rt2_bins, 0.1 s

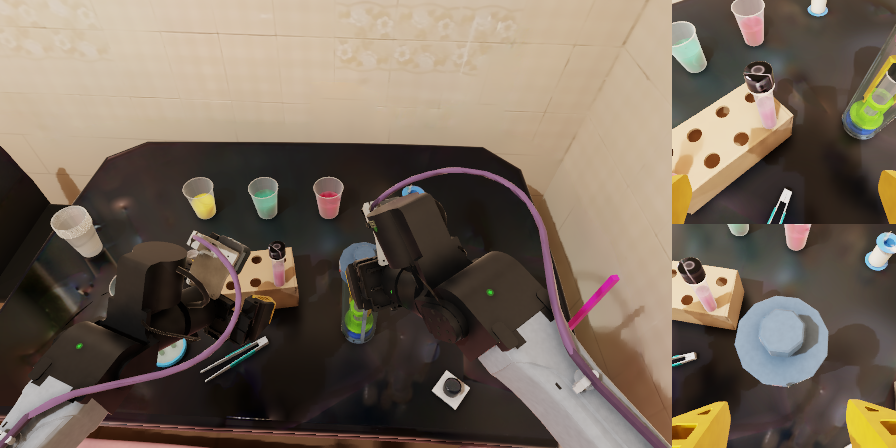R 275 -74 287, 63 24 -74, 37 -93 1, 56. L 270 138 228, 72 -37 -59, -46 -89 -1, 93. Camera -61 -31 788, 64 4 -77, 7 -100 0

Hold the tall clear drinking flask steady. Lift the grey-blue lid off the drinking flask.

0 129 131 125 129 126 127 105 127 121 124 125 124 123 0
